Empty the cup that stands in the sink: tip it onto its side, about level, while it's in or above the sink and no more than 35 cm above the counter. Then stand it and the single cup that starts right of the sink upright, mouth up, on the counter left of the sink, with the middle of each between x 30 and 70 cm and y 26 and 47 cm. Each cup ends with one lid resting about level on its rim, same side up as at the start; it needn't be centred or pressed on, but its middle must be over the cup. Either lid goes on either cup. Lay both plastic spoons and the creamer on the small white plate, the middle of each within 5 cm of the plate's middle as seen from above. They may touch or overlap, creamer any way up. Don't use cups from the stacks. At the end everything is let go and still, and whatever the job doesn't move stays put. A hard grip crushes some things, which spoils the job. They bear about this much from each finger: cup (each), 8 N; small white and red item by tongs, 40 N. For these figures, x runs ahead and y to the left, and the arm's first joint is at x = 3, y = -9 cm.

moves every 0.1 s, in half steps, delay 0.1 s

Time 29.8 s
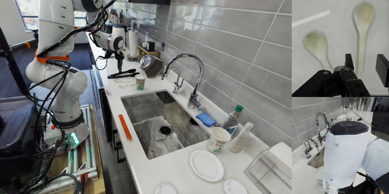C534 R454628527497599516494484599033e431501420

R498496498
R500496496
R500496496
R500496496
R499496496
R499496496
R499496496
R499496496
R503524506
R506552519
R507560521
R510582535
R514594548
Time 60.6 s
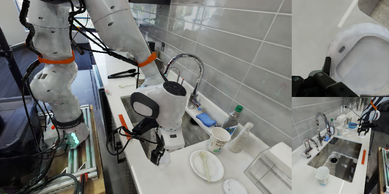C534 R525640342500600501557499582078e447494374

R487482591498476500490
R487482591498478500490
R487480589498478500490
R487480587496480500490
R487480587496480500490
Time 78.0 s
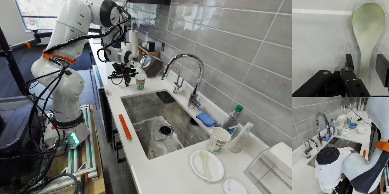C534 R467655517498600500459499591033e446513430

R507516509
R507510509
R509506509
R509502509
R509500509
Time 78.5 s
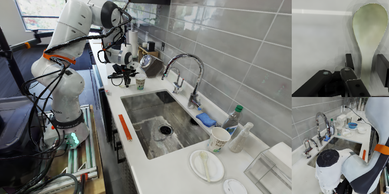C534 R467657517498600500459499591033e447515431

R507500507
R507500507
R505502507
R503502504
hold
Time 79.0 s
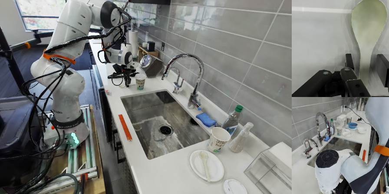C534 R468657518500600500459500591033e446515432

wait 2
R500500496
R499500496
R499500496
R499500496
R499500496
R499500496
R499500496500500500467
R499500496500500500467
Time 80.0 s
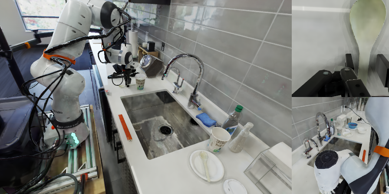C534 R469657518500600500459500591031e446515432

R499500496500500500470
R499502494500500500480
R499502496500500500489
R499502496500500500489
R499502496500500500489
R499502496
R499502496
R499502496
R499502496
R485460490
R473420487
R460374483
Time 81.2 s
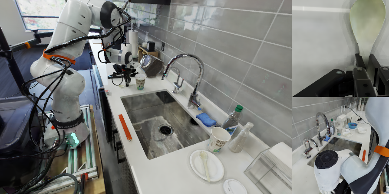C534 R468656518500600500459500591011e445514431

R449336486
R459358487
R460358481
R461362475502504502490
R474364452501512504490
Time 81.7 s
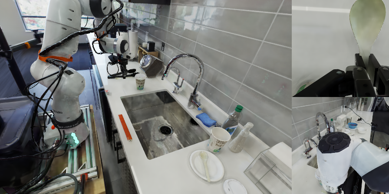C534 R462636516501600499458502591011e438504421

R489364430504518502490
R511396413504524502490
R528428405504526502490
R534456405504526502490
R539476410504526502490
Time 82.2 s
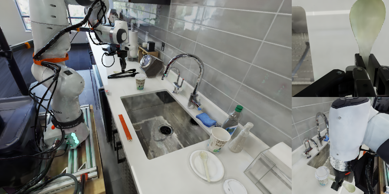C534 R464619504501600498469502595011e430494407

R541482414506528503490
R540484420508528501490
R542482425508528501490
R543480429510526499490
R543480431510526499490
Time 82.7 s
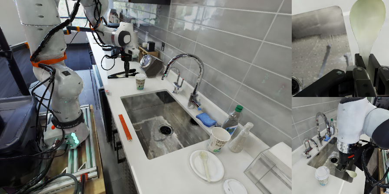C534 R473620486500600495485505599011e427491398

R545480431510528499490
R547482431510528497490
R547482431510528497490
R549484434510528497490
R549484434510528497490
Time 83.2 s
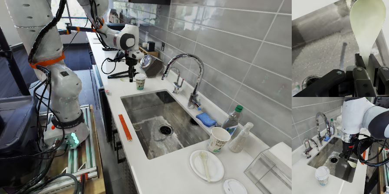C534 R482620470499600495502505600011e425490391

R550486436510528497490
R552486436510528497490
R552486436510530497490
R554488436510530497490
R556488436508530497490
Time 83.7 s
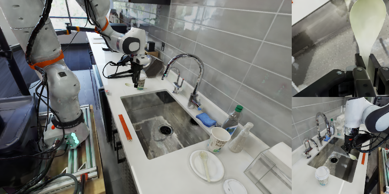C534 R492621454498600496520504598011e424489386

R558488437509530495490
R558490437509530495490
R560490437509530495490
R563490435507530495490
R564490435507530493490
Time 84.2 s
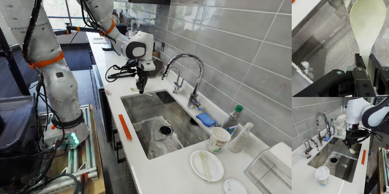C534 R501623439497600497539504592011e424489384

R566492436507530493490
R569494434505530493490
R569498432505530493490
R573500433503530494490
R575504433503530494490
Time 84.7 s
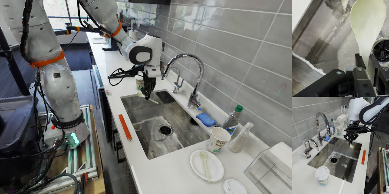C534 R510624424497600499556502583011e426489382

R579504433501530494490
R585504434501530494490
R589502434501530494490
R591502435501530494490
R591504433501530494490
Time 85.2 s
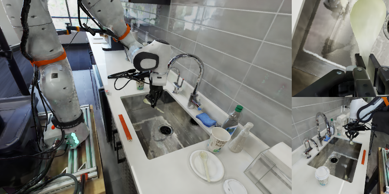C534 R519626409497600499572502570011e430489381

R593506433501532494490
R593506435501532494490
R593506435503532494490
R595506437503532494490
R595506437503534494490
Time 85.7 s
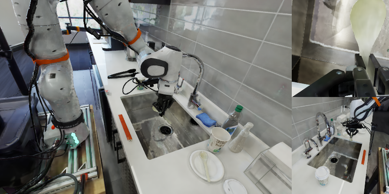C534 R530628394498600498584503554011e438491382

R595508435503534494490
R597508435503534494490
R597510433503532494490
R597508433502534496490
R597508432502534496490
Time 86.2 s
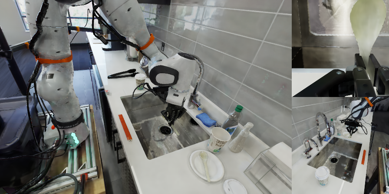C534 R541631380498600498593502535011e447494383

R595508431502534496490
R593508431502532496490
R591508433504532499490
R591508433504532499490
R593508431504534499490
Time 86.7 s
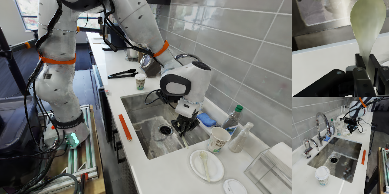C534 R552634365499600498599501515011e457499382

R593508431502534498490
R593508431502532498490
R591518435504532499490
R591528437504530499490
R586532440504528499490
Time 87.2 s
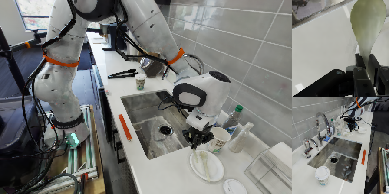C534 R562637351499600498600501494011e467506381

R573526461504520499490
R559532481504512497490
R549534498504506497490
R541534507504502497490
R541530509505502495490
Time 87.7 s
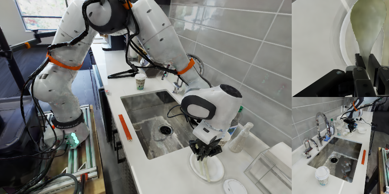C534 R568644343497600498599502484011e476514380

R541526509505502495490
R541520507505500493490
R542512505503500490490
R544510505503500490490
R544508505505500491490
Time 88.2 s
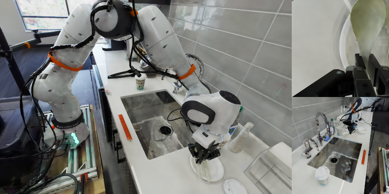C534 R568650343496600498599504483011e479517380

R543510507505500491490
R544510505505500491490
R542506505505500491490
R541502507505500491490
R539498507505498491490
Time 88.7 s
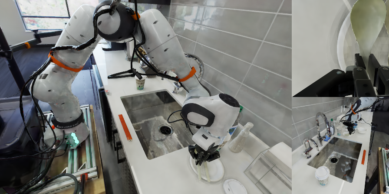C534 R569652343496600498598504483011e480519380

R539494507505498491490
R539494507505498491490
R539494507505498491490
R532496506503498492490
R520498502
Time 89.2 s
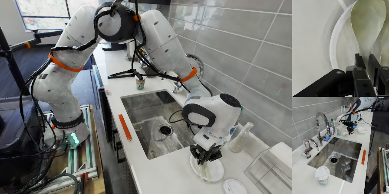C534 R572652344499600499598501482011e481520380

R510500501
hold
hold
hold
hold
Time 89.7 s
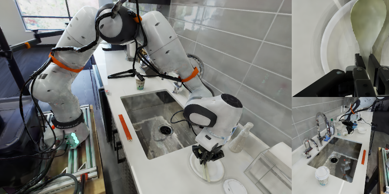C534 R574652344500600500599500483011e481520379

hold
R498498500500500500514
R498498500500500500510
R498498500500500500510
hold
hold
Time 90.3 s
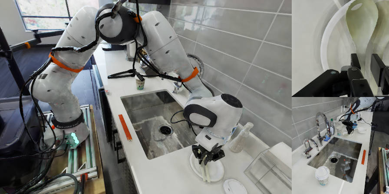C534 R574652344500600500599500483020e481520379

hold
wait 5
R500460502502502500500
R502420502504502499500
R511410509517510492540
R516410520528516487540
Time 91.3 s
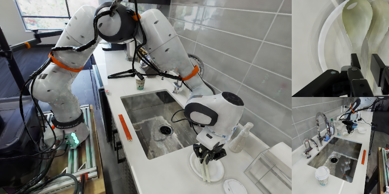C534 R575648344502600500598498482022e480519379

R519432527538522483540
R518454531542522483540
R516468532546522484540
R518474534546522486537
R520470537548522486528
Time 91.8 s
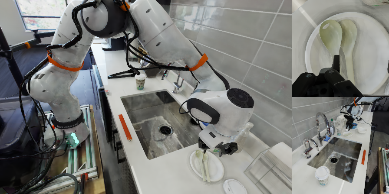C534 R581637347517596521594491468064e476514373

R525464539548520486519
R529454542550520486510
R533448542550518486500
R533444542550518488500
R533442540550516490500
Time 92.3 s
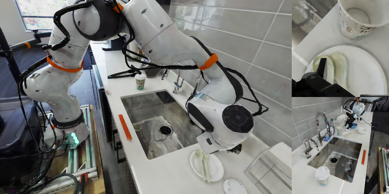C534 R587631352532584544587493452088e474514366

R524454533539512493500
R519466527531508496500
R509482521518502498500
R506490519512500501500
R502496514508498501500
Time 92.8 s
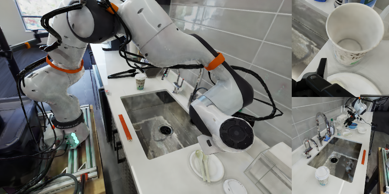C534 R591624356540572557583498444088e473514362

R502498512506498503500
R501498510506500503500
R501498510506500503500
R501500508
R501500504
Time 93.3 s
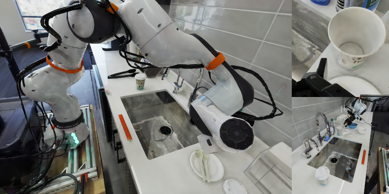C534 R591624357539571558583499445088e473514362

hold
hold
R502504500
R502504500
R502504500
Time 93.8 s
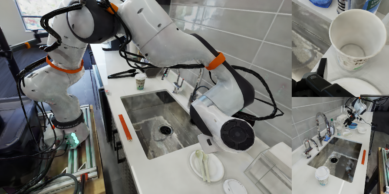C534 R591623357539571559583500445088e473514362

hold
hold
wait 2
R501516504
R503534506
R508562513
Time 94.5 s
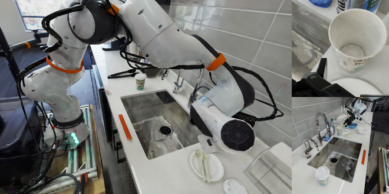C534 R591624358539571559583501444088e474515362

R512582516
R513572512
R517564510495498495500
R521554511495498495500
R525542513495500495500
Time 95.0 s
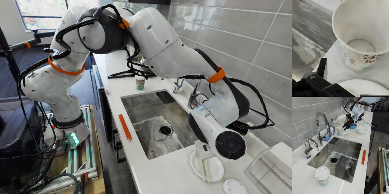C534 R591636361537570561583504445088e479520361

R526538517495500495500
R521526513493500495500
R520522515493500495500
R518516514493500495500
R517512510493500495500
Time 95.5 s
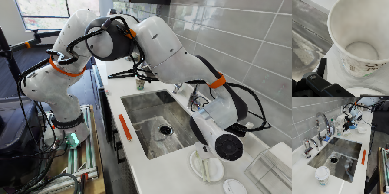C534 R594641365537570561583504445088e482524362

R515512510493500495500
R515514510495500495500
R515514510495500495500
R513514508493500495500
R513512506492500497500
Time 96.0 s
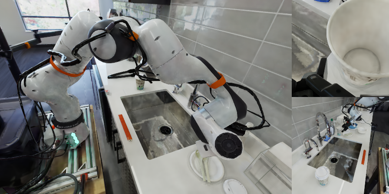C534 R596642367538569561583503445088e483525362

R513512508492500497500
R511510505492500497500
R508510501492500497500
R506508499494500497500
R504508497494500497500
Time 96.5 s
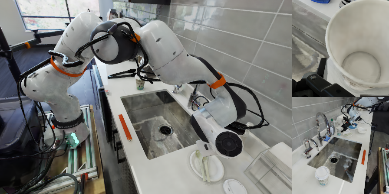C534 R597643369538570561584503445088e483526363

R504506497494502497500
R504506497494502497500
R504506499494500497500
R500504500
hold
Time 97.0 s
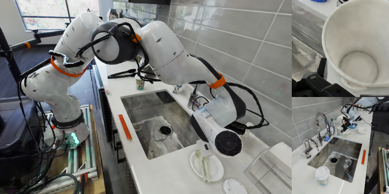C534 R598643368539570560583501445088e484526363

hold
R496500498
R496500498
hold
hold
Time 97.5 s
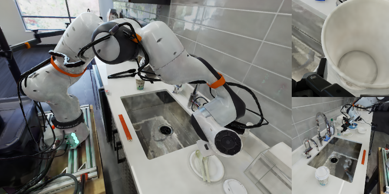C534 R598644368539571559583500445088e484526364

hold
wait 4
R496500500500500500489
R498500500500500500489
R498498500500500500492
hold
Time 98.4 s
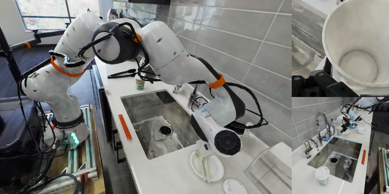C534 R598644368539571559583500445076e484526364

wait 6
R503496506
R506492513
R510490517
R514486520
R514482518
R514478514
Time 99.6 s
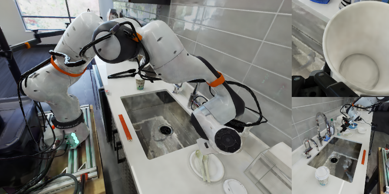C534 R598643371538571559584500446076e484526365

R513466510
R513456506
R510442503
R504432500
R498444500
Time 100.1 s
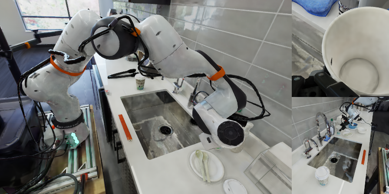C534 R601636372540570559584498445076e482524366

R492458501499500506500
R486480502501500508500
R484494502501498508500
R486502502501498508500
R486502502501498508500
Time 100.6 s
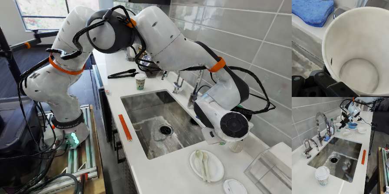C534 R602630372542570558583497444076e480520367

R488500502501498508500
R490500503501498508500
R492498501
R496498501
hold
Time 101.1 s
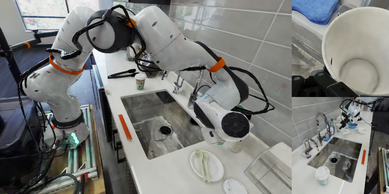C534 R600630372539571559583500445076e480520367

hold
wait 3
R478500517
R453500534
R444500541
R433496554498494498500
